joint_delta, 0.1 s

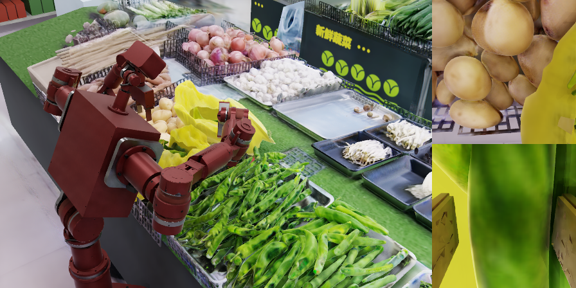R joints 14 112 15 -28 70 36 87, 588 168 168, 48 62 -62, -41 -47 -78, 40. L joints -1 65 -58 -113 -77 139 -67, 339 406 186, 2 -1 -100, -2 -100 1, 74. Camera -503 -1267 1295, 49 67 -56, 81 -59 0

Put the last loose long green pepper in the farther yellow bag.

R497499510497491503498505
